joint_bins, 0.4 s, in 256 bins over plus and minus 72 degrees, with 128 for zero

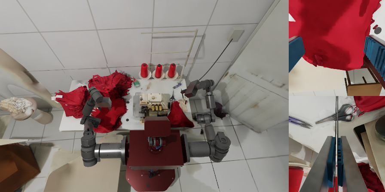R joints 156 -82 74 57 46 -98 -41, 540 -292 151, 25 47 -85, -87 49 1, 4. L joints -130 -71 116 -117 -51 137 -50, 370 372 192, 1 -4 -100, -4 -100 4, 74. Camera -148 48 1330, 49 0 -87, -1 -100 -1

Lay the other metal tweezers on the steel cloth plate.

115 126 118 182 130 106 123 0 128 128 128 128 128 128 128 255
